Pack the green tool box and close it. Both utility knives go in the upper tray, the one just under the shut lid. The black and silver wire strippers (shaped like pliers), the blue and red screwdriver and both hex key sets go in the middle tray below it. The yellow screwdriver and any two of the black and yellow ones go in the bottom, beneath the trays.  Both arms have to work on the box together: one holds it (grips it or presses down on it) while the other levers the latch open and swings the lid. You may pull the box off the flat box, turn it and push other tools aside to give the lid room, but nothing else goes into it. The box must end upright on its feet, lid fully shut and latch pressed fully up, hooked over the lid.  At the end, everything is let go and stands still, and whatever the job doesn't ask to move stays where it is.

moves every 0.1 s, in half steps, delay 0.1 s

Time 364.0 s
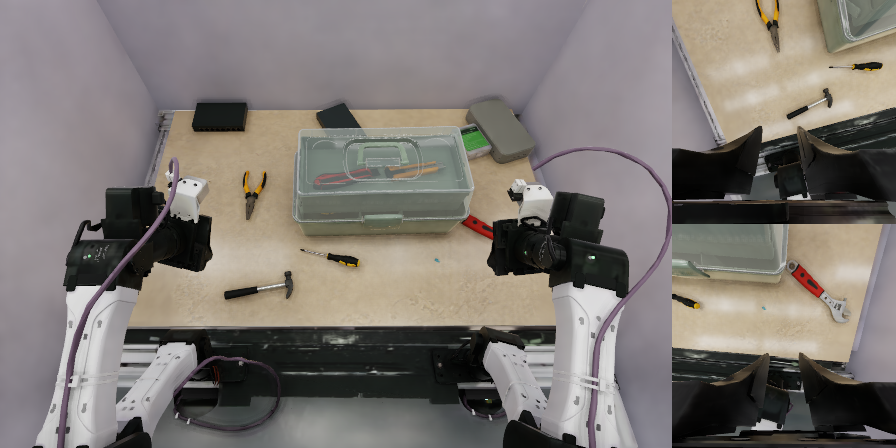C561 R583662321495582557600500508045 L428661326514581558597502474056

R505494510
R502496507
hold
hold
hold
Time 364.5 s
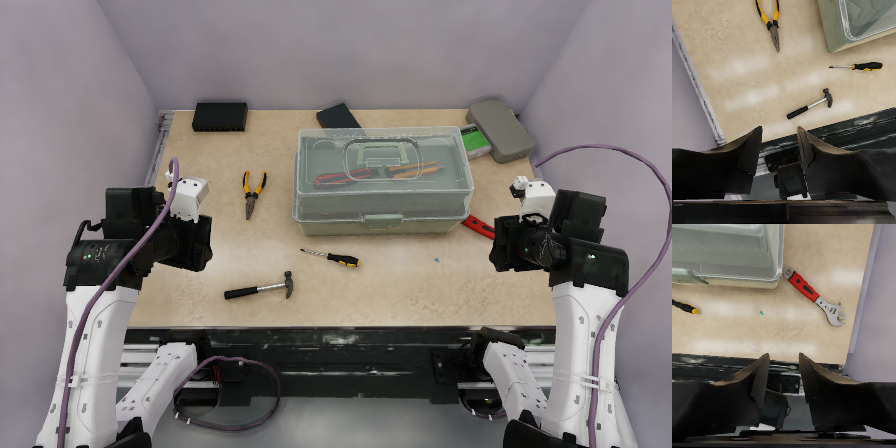C561 R584661323497580560600498507045 L428661326514581558597502474056

hold
hold
hold
hold
hold
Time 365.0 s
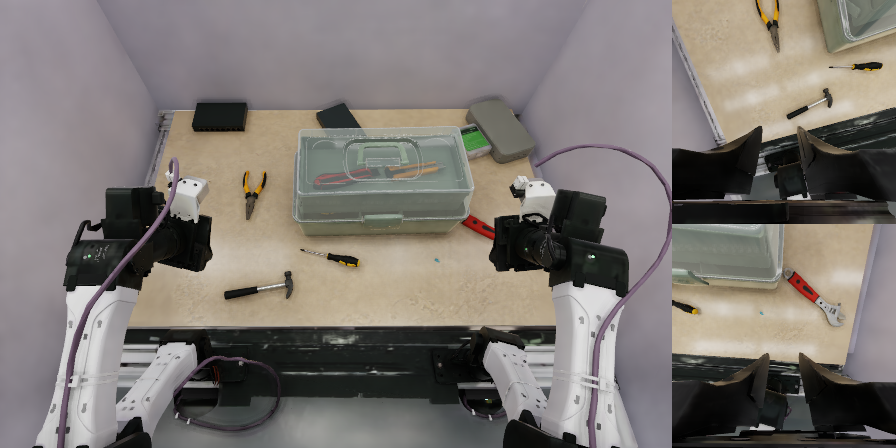C561 R584661323497580560600498507045 L428661326514581558597502474056

hold
hold
hold
hold
hold
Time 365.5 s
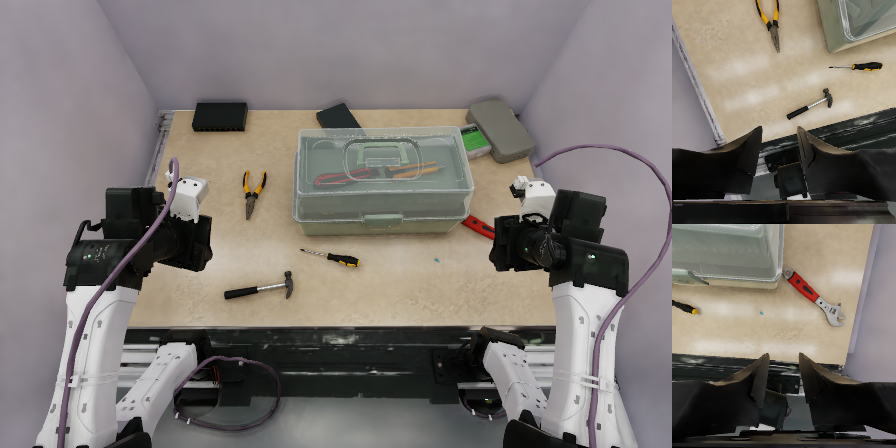C561 R584661323497580560600498507045 L428661326514581558597502474056

hold
hold
hold
hold
hold
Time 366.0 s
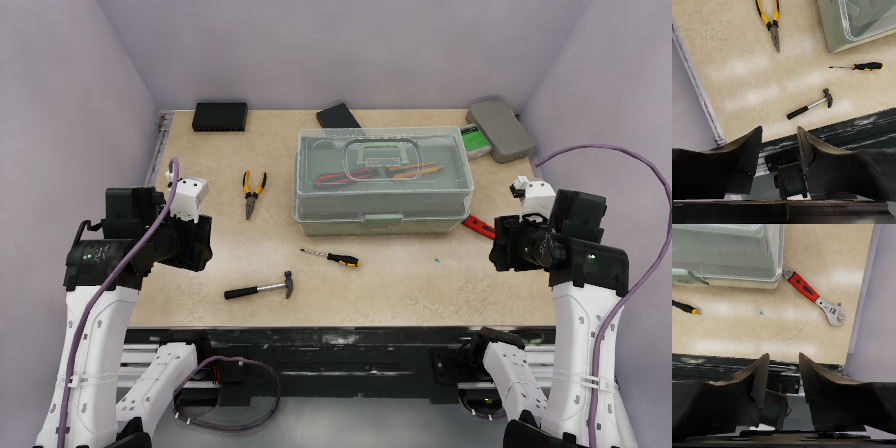C561 R584661323497580560600498507045 L428661326514581558597502474056

done
